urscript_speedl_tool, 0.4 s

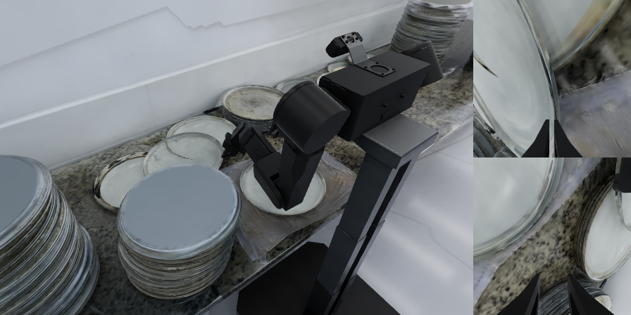R 151 747 1009, -55 83 10, -81 -56 16, 25. L -53 807 939, -59 80 9, 80 59 -9, 4. Camera 892, 0 66 75, 100 0 0

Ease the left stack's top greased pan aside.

speedl(in_tool([0.000, 0.000, 0.000, 0.00, 0.00, 0.00]), a=5) # right
rq_move(190) # right
speedl(in_tool([0.003, -0.002, -0.005, -0.01, 0.01, -0.02]), a=5) # left
rq_move(214) # left
